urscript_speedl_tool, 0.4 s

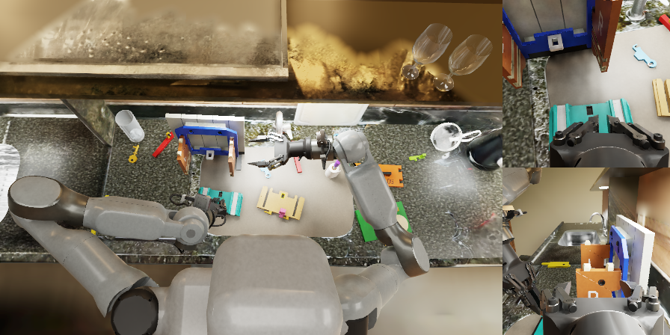R 12 1001 404, -97 26 3, 3 -1 100, 76. L -86 1127 281, 20 85 49, 96 -6 -28, 14. Camera 1217, 1 94 33, 100 -1 0

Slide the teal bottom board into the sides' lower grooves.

speedl(in_tool([0.000, 0.000, 0.000, 0.00, 0.00, 0.00]), a=5) # right
rq_move(38) # right
speedl(in_tool([-0.032, 0.038, -0.003, 0.17, -0.03, -0.12]), a=5) # left
rq_move(217) # left
